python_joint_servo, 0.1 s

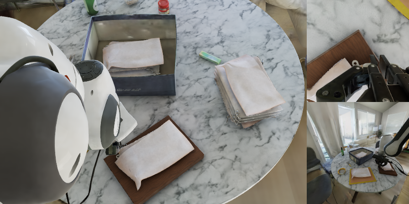R joints -25 2 25 -160 -3 162 88, 379 6 52, -1 1 -100, 100 8 0, 14. Camera -10 -192 869, 55 10 -83, 5 -99 -9
arm.servo_j([-0.428, 0.034, 0.428, -2.788, -0.054, 2.825, 1.533])
arm.gripper.move(0.014)

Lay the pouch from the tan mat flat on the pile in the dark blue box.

arm.servo_j([-0.428, 0.034, 0.428, -2.785, -0.048, 2.820, 1.527])
